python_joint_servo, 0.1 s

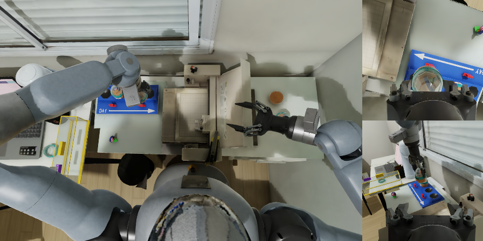R joints -125 17 95 133 72 -25 -42, 323 -132 319, 32 84 -43, 90 -41 -12, 79. L joints 96 58 -57 -110 -12 -22 51, 435 223 202, 11 9 -99, -27 96 6, 64. Camera 145 9 1002, 22 5 -97, 1 -100 -5
right.servo_j([-2.183, 0.295, 1.651, 2.315, 1.259, -0.441, -0.736])
right.gripper.move(0.079)
left.servo_j([1.677, 1.019, -0.988, -1.926, -0.204, -0.379, 0.895])
left.gripper.move(0.064)

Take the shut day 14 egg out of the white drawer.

right.servo_j([-2.237, 0.445, 1.769, 2.340, 1.255, -0.464, -0.792])
right.gripper.move(0.080)
left.servo_j([1.670, 1.013, -0.984, -1.974, -0.104, -0.384, 0.896])
left.gripper.move(0.022)
